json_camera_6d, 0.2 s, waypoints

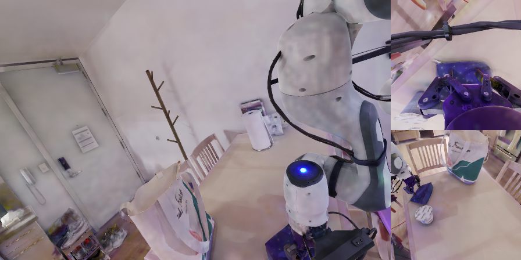R 344 385 501, 31 86 41, -89 41 -18, 71. Camera 620, -37 -90 -24
{"arm": {"position": [0.344, 0.385, 0.501], "rotation": [0.323, 0.307, -0.895, -0.893, 0.413, -0.181], "gripper": 0.071}}

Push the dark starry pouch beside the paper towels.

{"arm": {"position": [0.335, 0.379, 0.539], "rotation": [0.398, 0.263, -0.879, -0.865, 0.425, -0.265], "gripper": 0.071}}
